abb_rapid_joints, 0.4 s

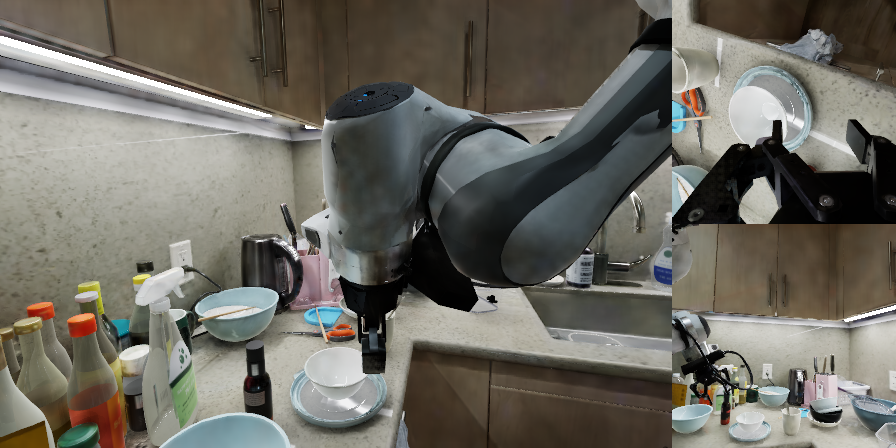R joints 47 -3 -20 -138 -41 138 10, 493 180 339, 34 -30 -89, -68 57 -46, 60. Camera 172 470 585, 79 -59 -16, -60 -80 -4
MoveAbsJ [47.4,-3.0,-19.5,-137.5,-41.5,138.1,10.1], vmax, fine, tool0;
g_MoveTo 60.3;

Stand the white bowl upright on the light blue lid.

MoveAbsJ [47.8,-3.2,-20.2,-137.7,-41.4,138.6,9.8], vmax, fine, tool0;
g_MoveTo 59.9;
